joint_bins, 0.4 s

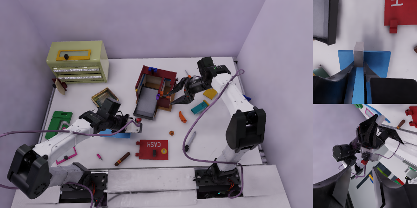R joints 10 98 86 -64 -57 54, 293 -95 248, -1 84 -54, -60 -44 -67, 38. L joints -35 73 46 -32 20 60, 228 113 100, 19 -56 -80, -95 10 -30, 13. Camera -156 -6 958, 51 -3 -86, -4 -100 1

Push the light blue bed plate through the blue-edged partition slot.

128 128 128 128 129 129 109 110 122 119 178 111 104 0
